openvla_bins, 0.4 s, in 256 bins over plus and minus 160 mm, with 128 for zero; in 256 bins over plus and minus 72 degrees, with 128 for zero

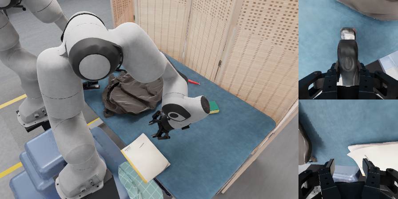R 18 144 1020, -58 38 72, 24 93 -29, 50. L -363 -101 1281, -32 67 67, 14 73 -67, 26. Camera 942, 0 -68 -73

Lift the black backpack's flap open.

91 94 153 160 130 162 150 149 101 123 128 161 164 0
